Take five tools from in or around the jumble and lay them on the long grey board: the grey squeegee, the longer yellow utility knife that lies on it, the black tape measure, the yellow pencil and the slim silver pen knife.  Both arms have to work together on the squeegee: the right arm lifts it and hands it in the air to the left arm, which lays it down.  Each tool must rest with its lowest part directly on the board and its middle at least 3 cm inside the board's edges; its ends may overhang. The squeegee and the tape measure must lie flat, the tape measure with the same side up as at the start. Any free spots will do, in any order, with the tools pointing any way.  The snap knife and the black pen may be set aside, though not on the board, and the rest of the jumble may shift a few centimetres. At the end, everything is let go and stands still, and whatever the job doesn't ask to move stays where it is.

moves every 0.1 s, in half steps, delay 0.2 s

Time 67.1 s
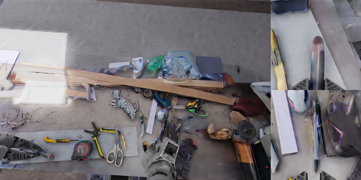C568 R532656246515594532589501454015e592537205 L398668238548586484470499405017e373549187

L504510502
L504510501
L506508503e514498518
L506506503e516496520
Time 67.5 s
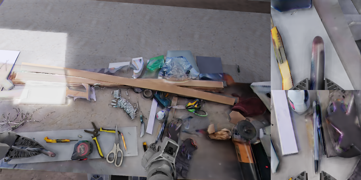C568 R532656246515594532589501453015e592537205 L398670238548586484470499405017e375549190

L504496513
L505498511
L503500504500500498515
L506500503500500498515
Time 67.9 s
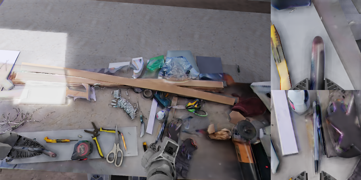C568 R532656246515594532588501453015e592537205 L398671239548586485470500405017e376549191

L504500501500502500514
hold
hold
hold
